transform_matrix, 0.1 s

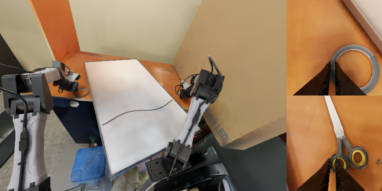R 399 -581 16, 38 -5 -92, -12 -99 1, 12. L 614 200 14, 47 -23 -85, -44 -90 0, 11. Camera -77 15 566, 67 -34 -66, -33 -93 16
right matrix: 0.916 -0.125 0.382 0.399 -0.112 -0.992 -0.055 -0.581 0.386 0.007 -0.922 0.016; gripper: 0.012
left matrix: 0.765 -0.443 0.467 0.614 -0.380 -0.896 -0.228 0.200 0.520 -0.003 -0.854 0.014; gripper: 0.011

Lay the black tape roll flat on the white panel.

right matrix: 0.877 -0.121 0.466 0.405 -0.073 -0.990 -0.120 -0.586 0.476 0.072 -0.877 0.081; gripper: 0.000
left matrix: 0.771 -0.434 0.467 0.612 -0.370 -0.901 -0.226 0.211 0.519 0.001 -0.855 0.017; gripper: 0.000
